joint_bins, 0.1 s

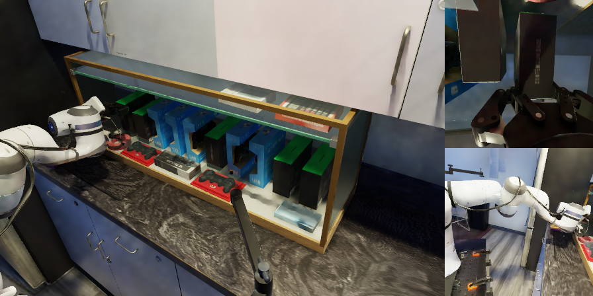R joints 25 83 -65 -46 -31 172 98, 979 -10 194, 88 -41 -21, 42 91 0, 63. Camera -252 -552 793, 83 8 -56, 6 -100 -6

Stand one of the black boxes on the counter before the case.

132 125 126 121 127 131 129 67
